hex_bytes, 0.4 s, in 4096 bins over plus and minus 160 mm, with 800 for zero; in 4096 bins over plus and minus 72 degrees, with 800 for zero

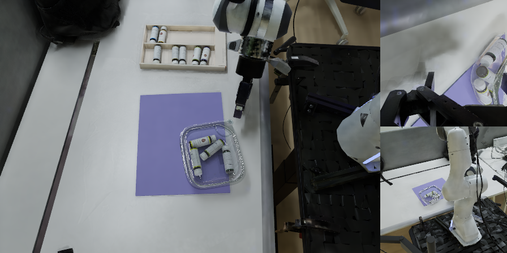R 140 796 451, -19 71 -67, -24 -70 -67, 81. Camera 842, 0 89 46, 100 0 0

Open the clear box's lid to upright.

8057CB84A806803807000
